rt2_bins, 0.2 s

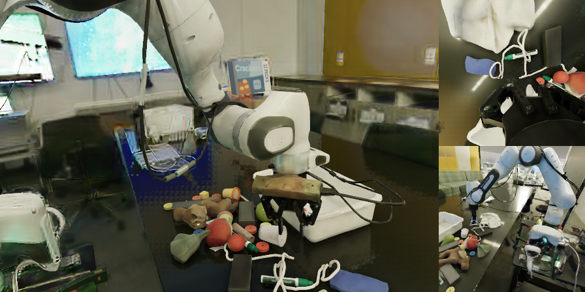R 648 75 107, 4 1 -100, -67 74 -2, 47. Camera 268 -431 528, 36 89 -30, 92 -39 -7

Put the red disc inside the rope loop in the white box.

0 123 145 125 131 126 106 119
